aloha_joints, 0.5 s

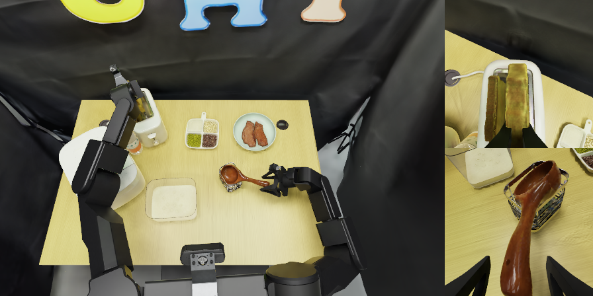R joints -16 42 14 -88 -75 61 68, 370 -222 135, 11 79 -60, 95 -27 -18, 54. L joints 75 -21 -54 49 58 41 -60, 726 286 291, 64 13 -76, 35 -93 13, 6. Camera 63 -35 1149, 42 -3 -91, -6 -100 0
[1.309, -0.362, -0.950, 0.856, 1.019, 0.718, -1.039, 0.06, -0.284, 0.740, 0.251, -1.532, -1.316, 1.059, 1.179, 0.54]

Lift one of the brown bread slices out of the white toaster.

[1.309, -0.362, -0.950, 0.856, 1.019, 0.718, -1.039, 0.05, -0.272, 0.719, 0.240, -1.545, -1.291, 1.054, 1.169, 0.12]
